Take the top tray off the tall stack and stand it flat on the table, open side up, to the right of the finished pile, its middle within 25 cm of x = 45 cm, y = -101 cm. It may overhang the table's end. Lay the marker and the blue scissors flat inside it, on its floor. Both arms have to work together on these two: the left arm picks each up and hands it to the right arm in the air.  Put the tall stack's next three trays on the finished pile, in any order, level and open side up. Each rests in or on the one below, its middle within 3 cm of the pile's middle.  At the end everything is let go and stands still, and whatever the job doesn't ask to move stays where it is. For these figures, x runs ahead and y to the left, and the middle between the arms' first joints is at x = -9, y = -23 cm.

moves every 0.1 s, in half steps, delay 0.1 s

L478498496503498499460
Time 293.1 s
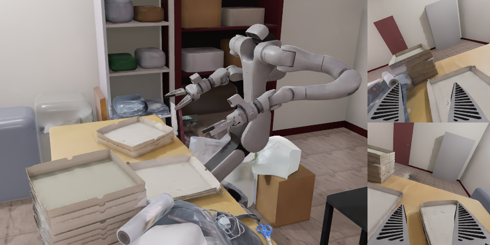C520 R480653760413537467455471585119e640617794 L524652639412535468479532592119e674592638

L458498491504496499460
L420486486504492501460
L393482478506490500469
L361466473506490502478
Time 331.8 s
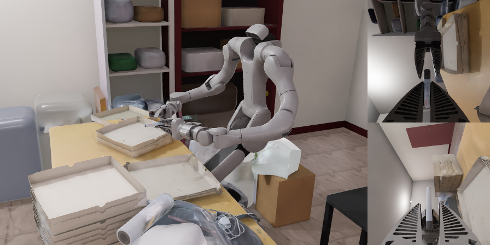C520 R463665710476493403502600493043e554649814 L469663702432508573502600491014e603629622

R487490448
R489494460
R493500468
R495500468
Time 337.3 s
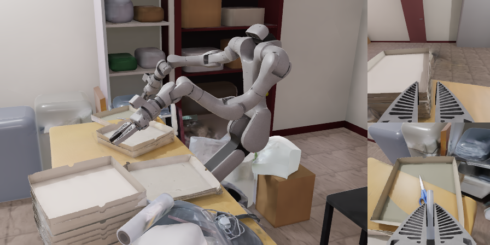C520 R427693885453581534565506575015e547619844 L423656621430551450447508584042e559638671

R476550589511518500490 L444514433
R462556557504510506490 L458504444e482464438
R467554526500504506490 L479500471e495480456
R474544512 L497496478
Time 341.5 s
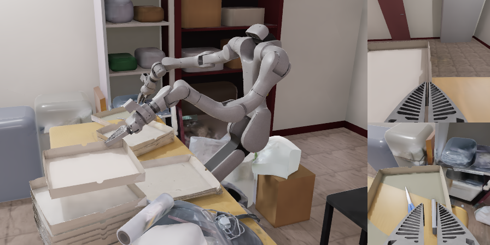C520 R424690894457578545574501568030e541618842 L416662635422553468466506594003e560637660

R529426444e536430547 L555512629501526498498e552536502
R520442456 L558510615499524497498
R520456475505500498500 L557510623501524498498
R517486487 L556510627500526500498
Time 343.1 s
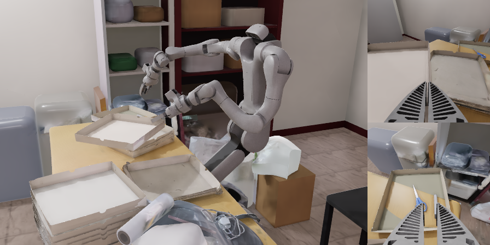C520 R429674883458579545573500568030e548602851 L458674741424554535545505589003e580649660

L528530610497528503498
L524532615499530502498
L519530618499532502498
L516528619499532502498
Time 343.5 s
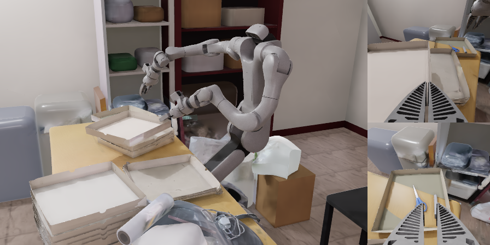C520 R429674883458579545573500568030e548602851 L467682767434555551564505577003e573645659

L514526620499532504498
L510526608501528504498
L506524596501524503498
L499530555499514502498
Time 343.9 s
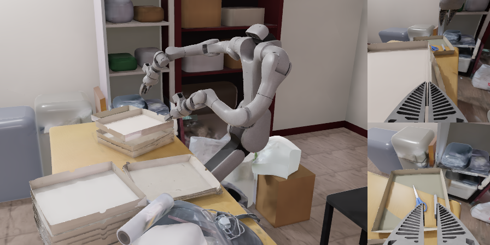C520 R429674883458579545573500568030e548602851 L473690790447555564579505561003e564641664

L492534523499506504498
L490522503
L494506500
L494496500
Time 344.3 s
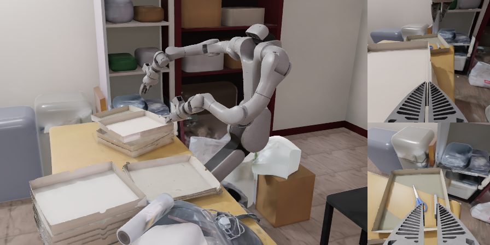C520 R429674883458579545573500568030e548602851 L473695796449554567582506558003e561639668

L494498498
L496498499
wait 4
L500506500
L500512500
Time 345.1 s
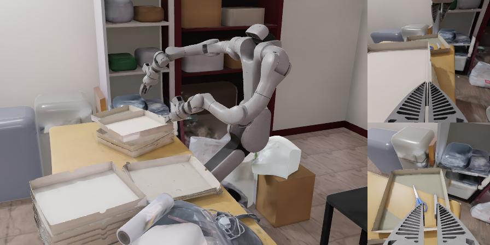C520 R429674883458579545573500568030e548602851 L472695795449554567582507557003e560639668

L502518501
L502518501
L504512501501500498520
L504506501501502498520
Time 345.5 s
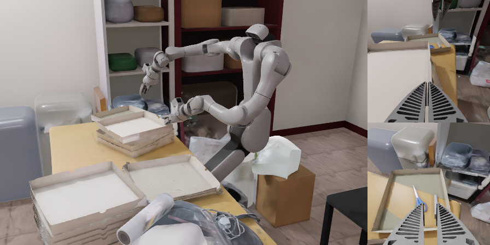C520 R429674883458579545573500568030e548602851 L472698795448554567582507558005e561639668

L506504502501502498516
hold
hold
hold
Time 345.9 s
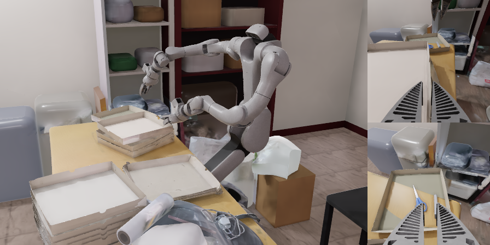C520 R429674883458579545573500568030e548602851 L472698795449554567582506557021e561639667

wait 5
L506482496
L510462489
L512436472499498502500
L514422462
L503430433500488500523
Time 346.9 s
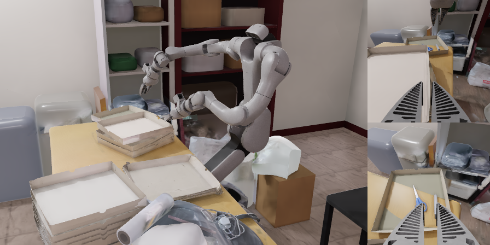C520 R429674883458579545573500568030e548602851 L475689793449554567582506557021e562639664

L489444407500478500523
L480470386498472499513
L472484379498468499500
L469492374499466497500
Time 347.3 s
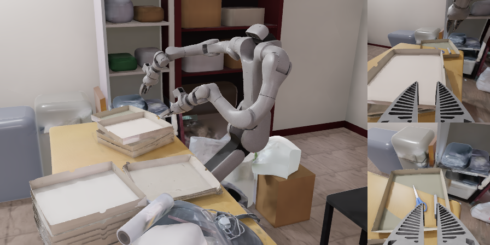C520 R429674883458579545573500568030e548602851 L470677773439553558572507569043e569642657

L470494376501466498500
L470494376501466498500
L470492376501468498500
L470492378500468500500
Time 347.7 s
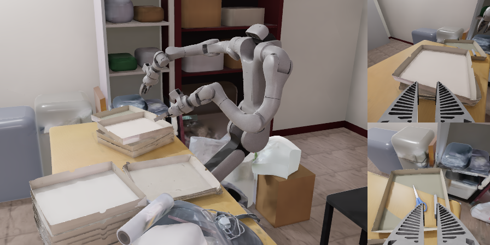C520 R429674883458579545573500568030e548602851 L462675747427554542553506585043e578646655

L468492378498466499500
L467490375499466497500e520506499
L466486377501466498500e511504498
L463484374500466500500
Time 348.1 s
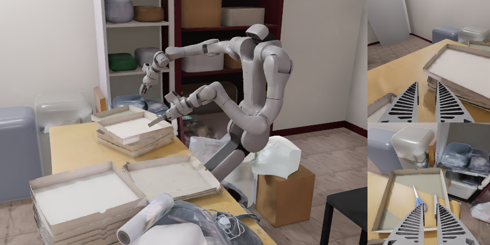C520 R429674883458579545573500568030e548602851 L455672721419554523531506595043e584648655

L463486378500466500500
L465488379500466500500
L466490377500466500500
L463488374500466500500e482494502
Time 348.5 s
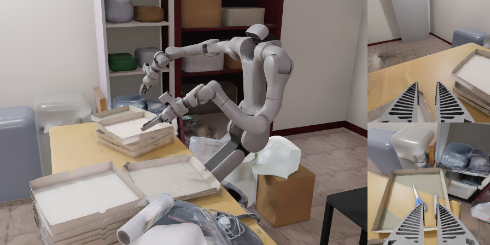C520 R429674883458579545573500568030e548602851 L447669696416554503508506600043e584649657

L463488374500466500500e473490499
L457480372500466500500
L458478374500466500500
L458478376500464500500
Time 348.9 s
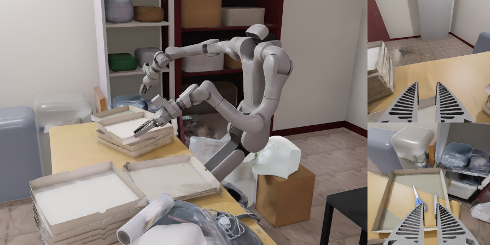C520 R429674883458579545573500568030e548602851 L440667670418554483484506599043e579648658

L459478372499464502500
L458478374499466502500
L457480372499466502500
L450486373499472502500
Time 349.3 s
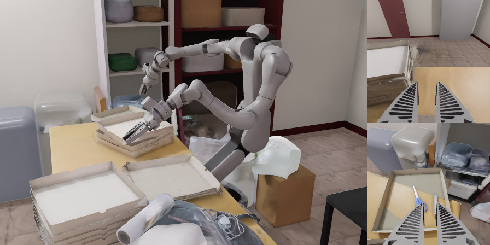C520 R429674883458579545573500568030e548602851 L432664645424555464461506592043e571644659

L445492376499476502500
L445500388499486502500
L445508399497494501500
L458508417
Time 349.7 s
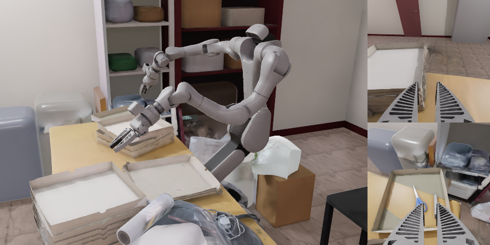C520 R429674883458579545573500568030e548602851 L422666624429555455450505586043e562636654

L468504435
L483498464
L495494483
L498494493
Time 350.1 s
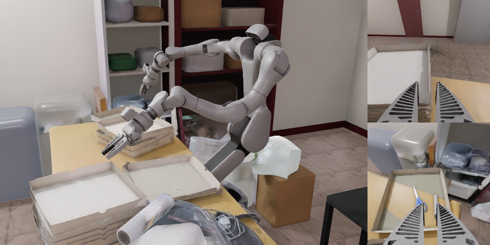C520 R429674883458579545573500568030e548602851 L417667614430554454449506586043e559631648

L499496496
L499496496
L499496496
L499496496
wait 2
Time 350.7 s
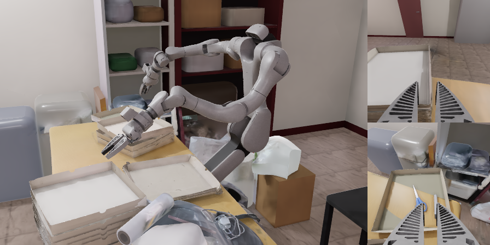C520 R429674883458579545573500568030e548602851 L417667613430554454448506585043e559631648

hold
hold
L486516491500500500487
L474532484500500500487
L473544482500500500494
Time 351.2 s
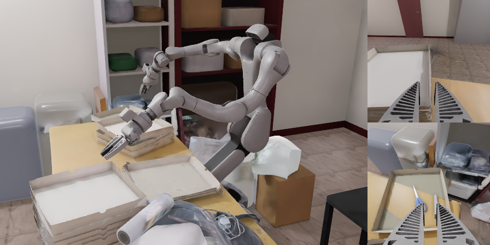C520 R429674883458579545573500568030e548602851 L415669612430554454449506586033e558630648

L475546482
L484542486
L492534493
L497518497500500500471
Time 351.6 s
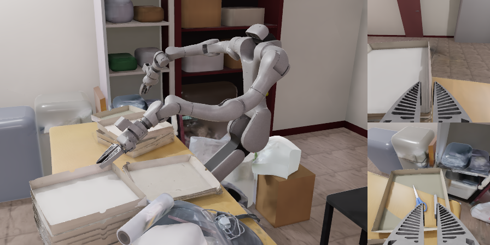C520 R429674883458579545573500568030e548602851 L411678610430554454449506586029e555627647

L498508499500500500471
L500500500500500500489
hold
hold
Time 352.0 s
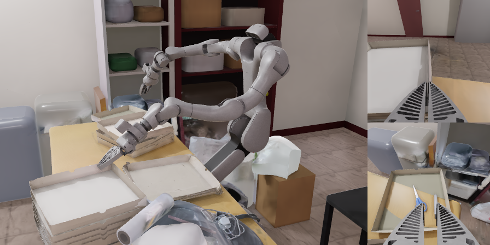C520 R429674883458579545573500568030e548602851 L410679609429554454449506586003e555626647

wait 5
L500480500
L500460500
L510452531502506501498
L522456561502512501498
L539484597500518500498
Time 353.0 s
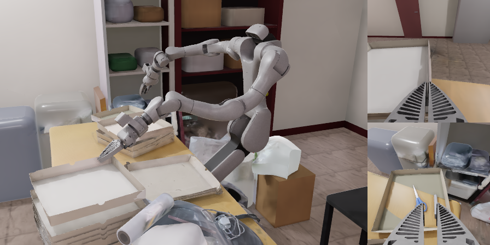C520 R429674883458579545573500568030e548602851 L411671613428554456451506587003e557628647

L551504617501522498498
L555514631501524498498
L556512627501522498498
L555514629501524498498
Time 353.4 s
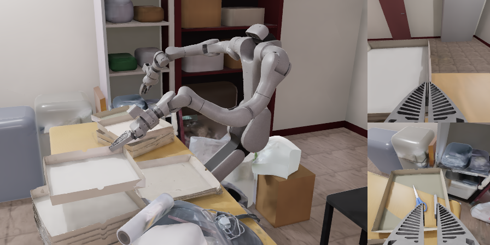C520 R429674883458579545573500568030e548602851 L420669636422553467465507593003e566637650

L555512629501524498498
L555510629501524498498
L555510631503524499498
L554510628502524501498
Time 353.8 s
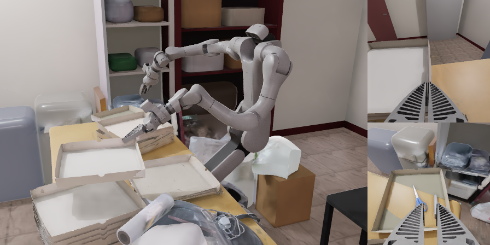C520 R429674883458579545573500568030e548602851 L431670662418554481481507598003e574644654

L554510628500526500498e533514497
L555508629501526498498e526508492
L553506617501526498498
L552506621500526500498
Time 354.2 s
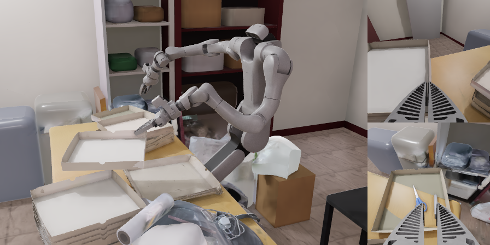C520 R429674883458579545573500568030e548602851 L441671688416554496499506600003e580647655

L552508627500526500498
L549510628500528500498
L546512625500528500498e495494492
L545512623500528500498e487492489
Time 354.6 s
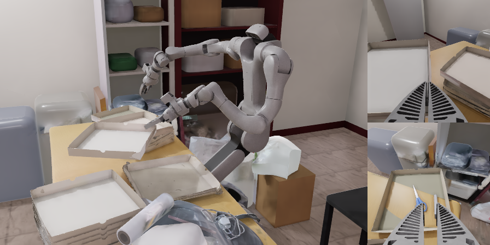C520 R429674883458579545573500568030e548602851 L451673715417554513519506598003e582648655

L540508619500528500498
L537506622502528501498
L538508624502528501498
L534510623499528502498
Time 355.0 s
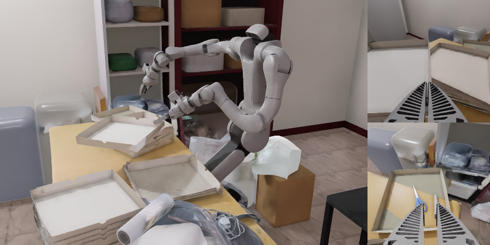C520 R429674883458579545573500568030e548602851 L461676741422555530539506592003e579647655

L532508624499528502498
L524506626501530503498e447478513
L522506627501530503498e441472517
L518506626501530503498
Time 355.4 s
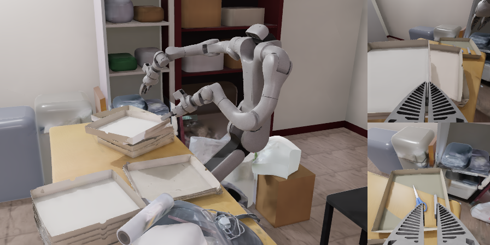C520 R429674883458579545573500568030e548602851 L469680767430555545558507582003e571644659

L521506631502532501498
L514506614501528503498
L511506600501524503498
L502520560501514503498
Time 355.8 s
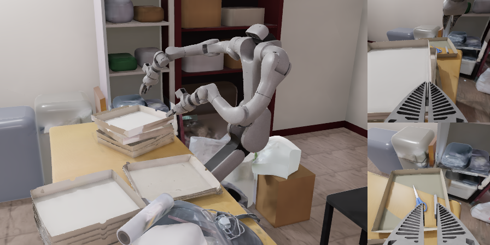C520 R429674883458579545573500568030e548602851 L475684791441555559574506567003e561639665

L495532526
L494522506
L497506503
hold
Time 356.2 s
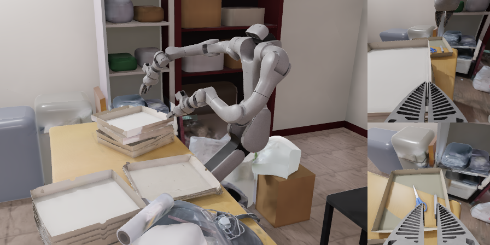C520 R429674883458579545573500568030e548602851 L475688796443554562576506564003e558637667

hold
hold
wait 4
L500506500
L502510501
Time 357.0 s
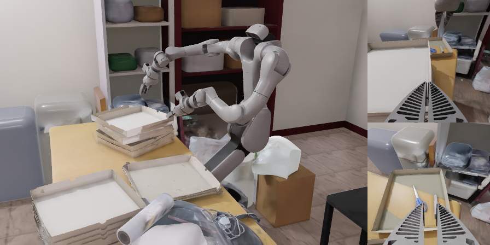C520 R429674883458579545573500568030e548602851 L475688797443554562576506564003e558637667

L503514499
L503516499
L501512496498500499520
L499506496498500499520
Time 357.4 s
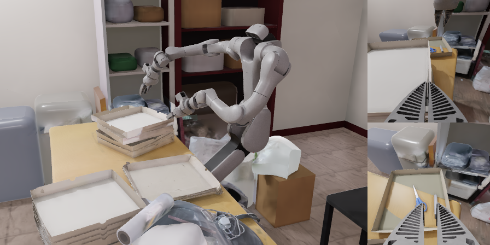C520 R429674883458579545573500568030e548602851 L475690797443554562576506564005e559638668

L499502497500500500516
L499504496
L499502496
L499504496
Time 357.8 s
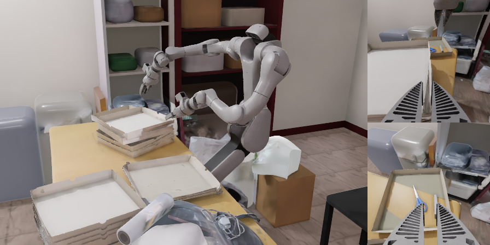C520 R429674883458579545573500568030e548602851 L475690797443553562576506564021e559638667

L501502498
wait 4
L506480494
L510462489
L515438476
L520424467
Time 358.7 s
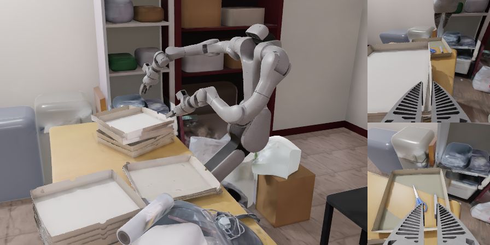C520 R429674883458579545573500568030e548602851 L477685795443554562576507564021e559638665

L507434434500490500523
L491452407499480497523
L480480386499474497513
L471498381501470498500
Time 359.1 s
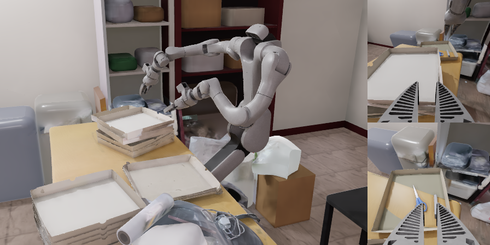C520 R429674883458579545573500568030e548602851 L475672780437554556570507571042e564640660

L467508375501468498500
L468508376501470498500
L468506376501470498500
L467506375499468497500
